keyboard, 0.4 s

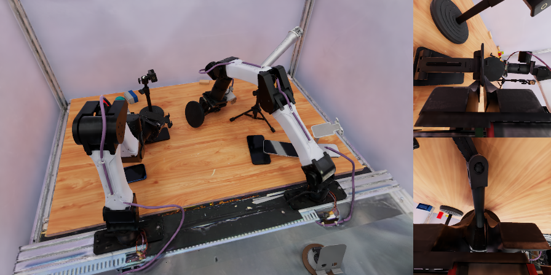R -20 740 893, -35 94 0, 57 22 -80, 17. L -180 691 776, 17 23 96, 45 -88 14, 5. Camera 779, 0 70 71, 100 0 0

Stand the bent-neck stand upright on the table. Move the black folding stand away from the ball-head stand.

R> d2 r53 w4 i3 x17 L> x5
